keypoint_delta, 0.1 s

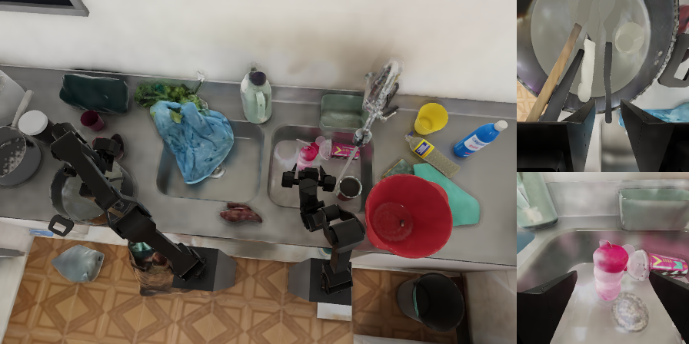R 177 1083 393, 10 39 91, 99 -1 -11, 86. L -493 947 319, -8 100 1, 10 0 100, 30. Camera 1240, -1 94 33, 100 1 0

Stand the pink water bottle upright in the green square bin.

R499504503501500501501500500 L500500500501500504500500495
